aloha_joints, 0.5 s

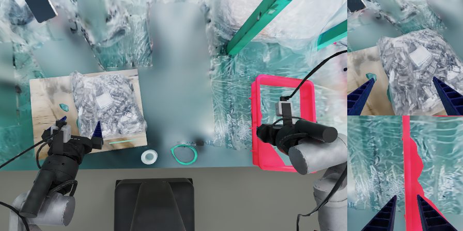R joints -3 -50 -3 -115 -47 87 -72, 319 -387 97, 29 0 -96, -1 -100 0, 36. L joints 26 12 -5 -133 12 46 95, 341 226 112, 80 -11 -59, -15 -99 -2, 103. Camera 303 3 849, 8 -10 -99, 0 -100 10
[0.448, 0.208, -0.093, -2.330, 0.218, 0.809, 1.650, 1.00, -0.044, -0.879, -0.058, -2.004, -0.824, 1.521, -1.261, 0.35]

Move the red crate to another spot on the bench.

[0.448, 0.208, -0.093, -2.330, 0.218, 0.809, 1.650, 1.00, -0.402, -0.824, 0.164, -1.528, -0.836, 1.624, -1.349, 0.35]
